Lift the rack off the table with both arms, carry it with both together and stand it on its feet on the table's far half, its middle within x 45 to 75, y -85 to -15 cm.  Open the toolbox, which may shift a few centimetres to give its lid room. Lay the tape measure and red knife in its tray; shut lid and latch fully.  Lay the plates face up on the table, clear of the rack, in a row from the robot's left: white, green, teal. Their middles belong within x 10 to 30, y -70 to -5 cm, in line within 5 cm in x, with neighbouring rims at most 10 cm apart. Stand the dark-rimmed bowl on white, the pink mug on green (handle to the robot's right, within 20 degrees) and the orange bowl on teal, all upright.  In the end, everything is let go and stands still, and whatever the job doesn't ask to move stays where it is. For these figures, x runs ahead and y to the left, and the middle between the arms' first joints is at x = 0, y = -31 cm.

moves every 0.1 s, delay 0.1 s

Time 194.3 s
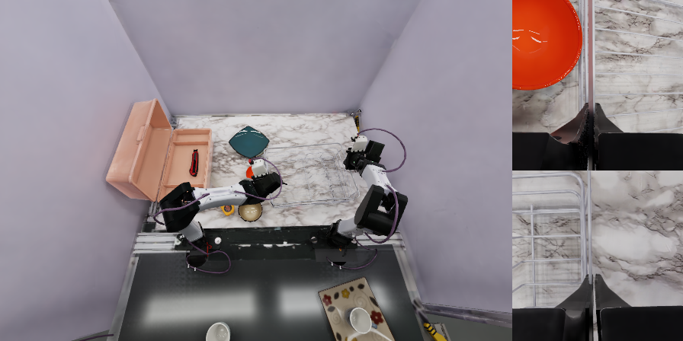C561 R607719385489567574599497516002 L513711359518555581591459508005

L499501499
R500498501
hold
hold
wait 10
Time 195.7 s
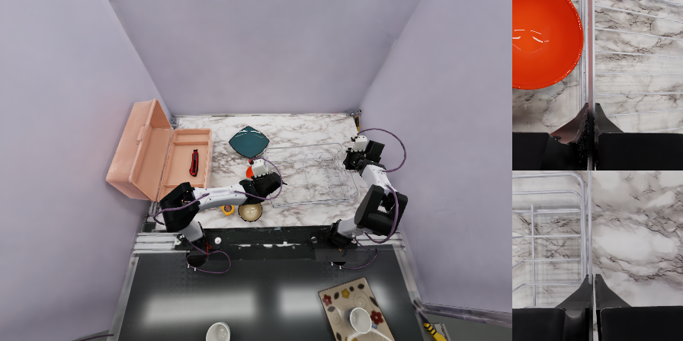C561 R607719385489567574599498517002 L513711359517556581591460508005

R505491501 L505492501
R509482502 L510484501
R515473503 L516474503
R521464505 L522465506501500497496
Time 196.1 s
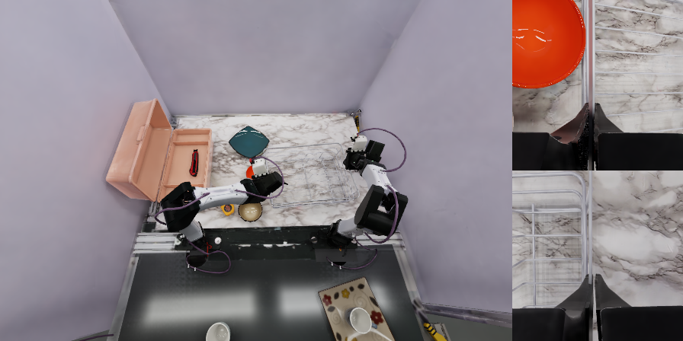C561 R607718385488567573598498518002 L513710359515558580593463509004

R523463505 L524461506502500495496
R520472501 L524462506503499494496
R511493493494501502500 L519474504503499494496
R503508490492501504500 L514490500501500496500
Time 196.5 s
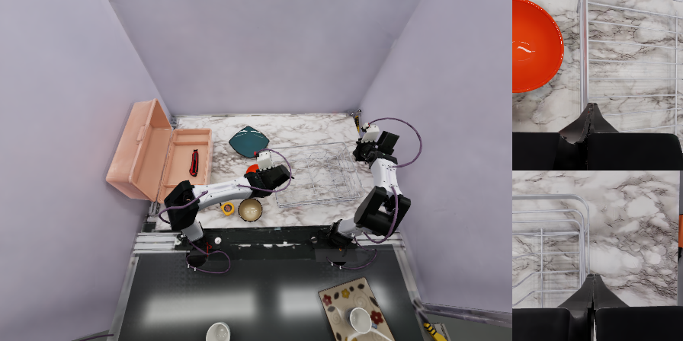C561 R614702390491561579598492518000 L519699361516557581592462509000

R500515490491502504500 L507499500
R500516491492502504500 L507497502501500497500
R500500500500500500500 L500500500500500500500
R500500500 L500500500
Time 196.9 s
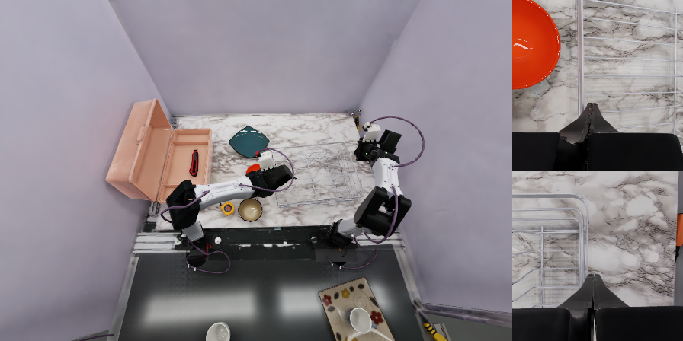C561 R614703389490562578598493519000 L518700361514558580593464509000

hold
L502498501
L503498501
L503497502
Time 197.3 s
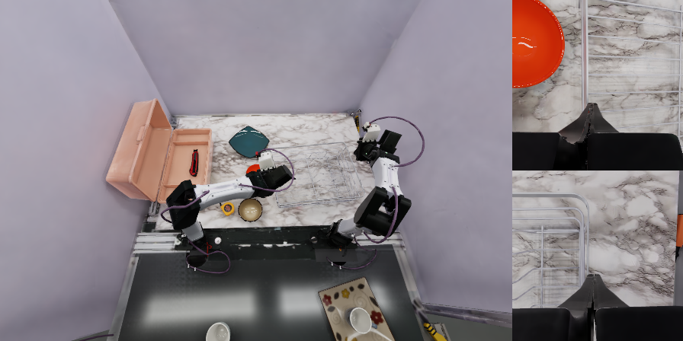C561 R614703389490562578598492519000 L518701360513559580594466510000

L503497502
L503497502
L503498501
L503498501
R500502499 L502499501
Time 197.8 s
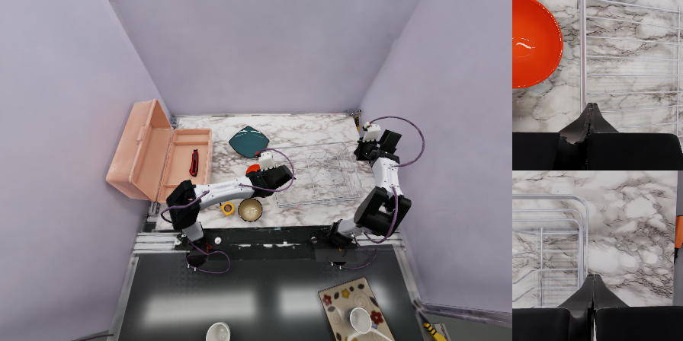C561 R614702389490561578598492519000 L518700361514558580593465509000

R500502499
R500502499
R500502499
R500502499 L498501499
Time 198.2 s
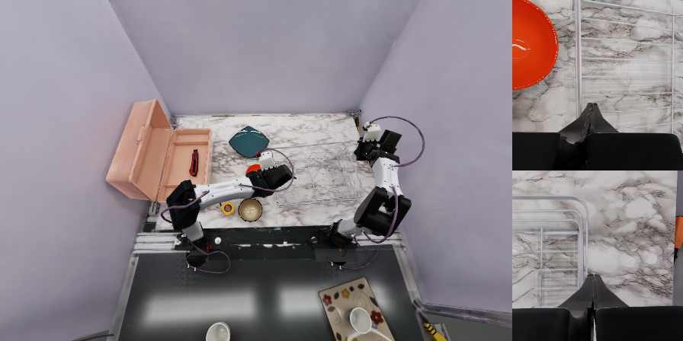C561 R614702389490561578598492519000 L519700361515558580593463509000

R500502499 L498501499
R500502499 L498501499
R500502499
hold
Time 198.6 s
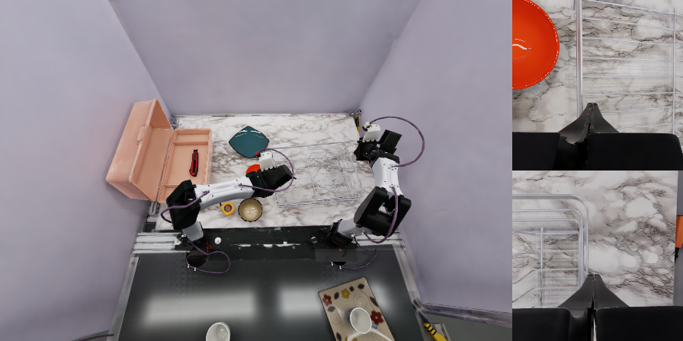C561 R614703389490561578598492519000 L519701361514558580593464509000

hold
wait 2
R500500495498501501525 L496496497500500499525
R500500491497501501525 L492493494501499498525
R500500491497501501522 L493492494501499498522
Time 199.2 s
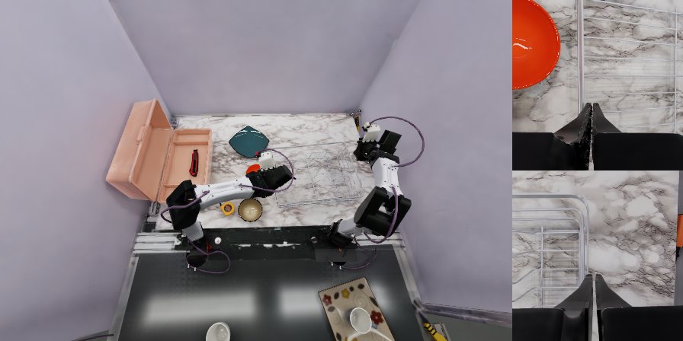C561 R614703389490562578598493519013 L518701360514558580593464509013

R500500488496501502527 L493489494501499497527
R501500487495501502525 L494488494502499497525
R500501486495501502518 L491491494501499498518
R499500489496501502500 L493494495
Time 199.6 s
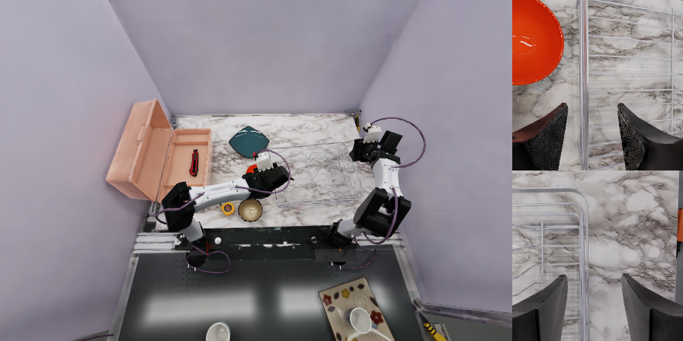C561 R614703387490564577598495517049 L516699358516557581592461509049

R499497490497501501500 L493493496501499498500
R499497490497501501500 L493494495
R500498489496501502500 L491494494501499498500
R500499489496501502500 L493492495
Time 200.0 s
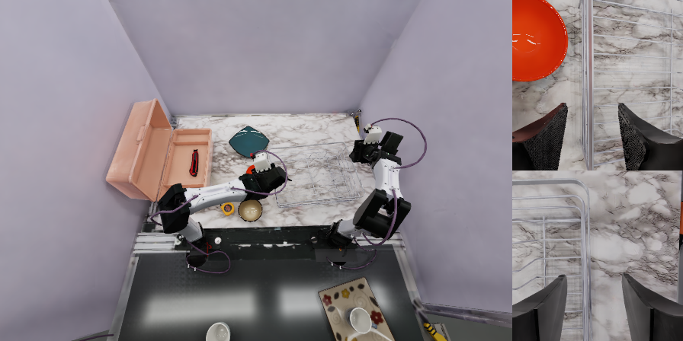C561 R614703385490565576598495517049 L515697357517556581591460509049

R500499491496501501500 L494494496
R500497494 L497496498
R500496496 L498499499
R500495497 L498500499
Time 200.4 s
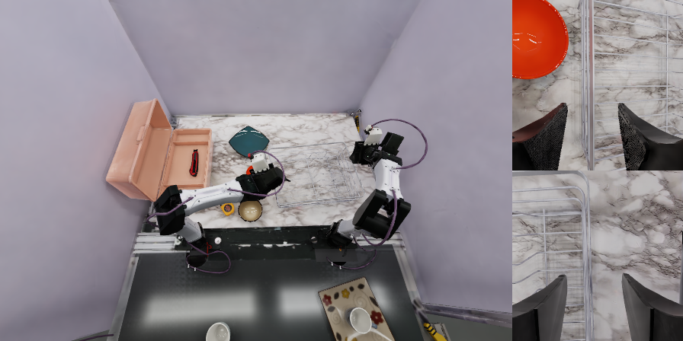C561 R614704383490566574599497516049 L514696357518556581590458509049

R501495497 L498499499
R501494498 L498499499
R502493500 L498500499
R502493501 L498499500
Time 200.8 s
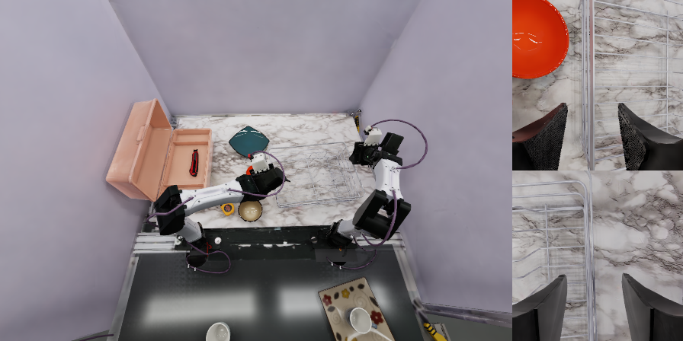C561 R613704382489567573599498516049 L513696356517555582590458509049

R502496501
hold
hold
hold
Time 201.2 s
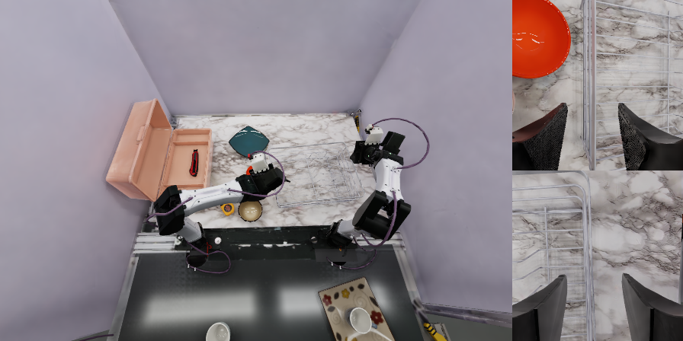C561 R614702382490567574599497516049 L513696356517555582591459510049

hold
R498514505501498500500 L505513503
R496524509 L509523505500499501500
R496526509501497500500 L510524505
R494534510500497501500 L514527508
R495535510499497501500 L516527508
R494536510499497501500 L516526508
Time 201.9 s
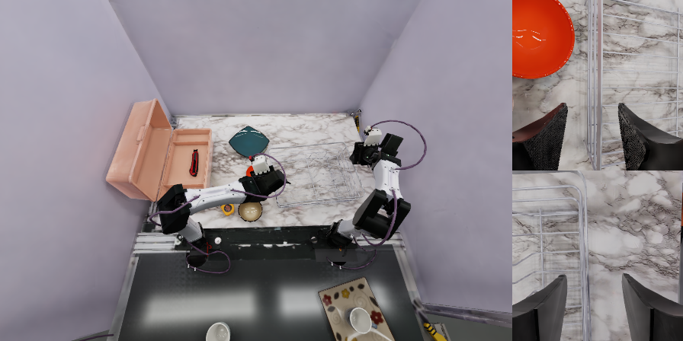C561 R615706384491566575599496516049 L514701357515556581591460510049

R492533509499497501500 L515523508
R492529508499497501500 L513519508
R493526507 L512516507
R494525506 L511515507
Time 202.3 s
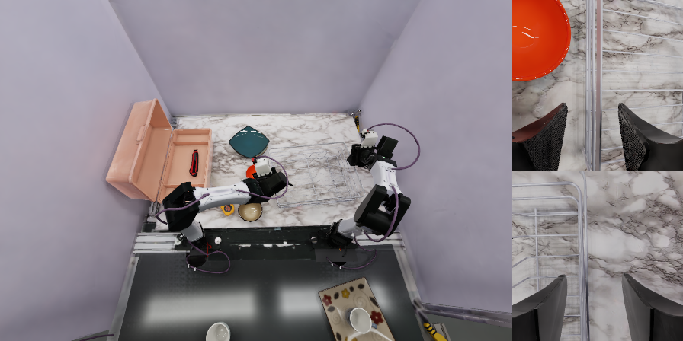C561 R614711386490566575598496517049 L516706358515556581591460510049

R493526505 L510516506
R493527504 L509517506
R492527504 L509518506
R493524502 L508515505
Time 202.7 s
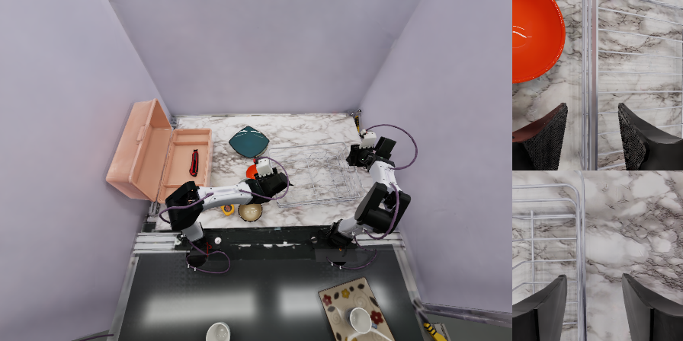C561 R614714387490565575598495518049 L518708359516556582591459510049

R493521501 L507512504
R493518501 L506510503
R492518500498499502500 L505509503
R492518500498499502500 L504509503
